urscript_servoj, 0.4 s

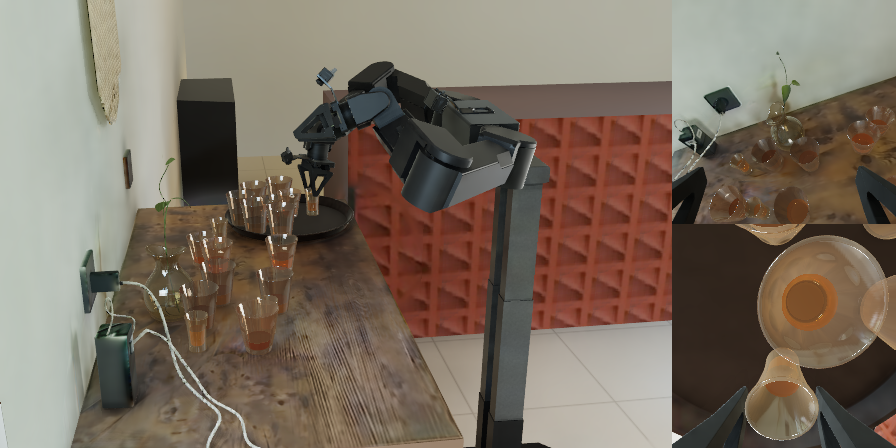R joints -102 67 114 -121 -96 -29 64, 370 -297 75, 16 8 -98, 39 -92 -1, 45. L joints 104 -54 -82 135 48 61 -82, 424 225 358, 93 1 -36, -11 -95 -30, 99. Camera 506 1788 737, -9 -94 -34, -100 10 0
servoj([-1.7777, 1.1729, 1.9864, -2.1057, -1.6682, -0.5099, 1.1175]) # right
rq_move(141) # right
servoj([1.8068, -0.9484, -1.4245, 2.3537, 0.8348, 1.0625, -1.4390]) # left
rq_move(2) # left

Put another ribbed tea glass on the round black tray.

servoj([-1.7777, 1.1729, 1.9879, -2.1057, -1.6643, -0.5138, 1.1184]) # right
rq_move(103) # right
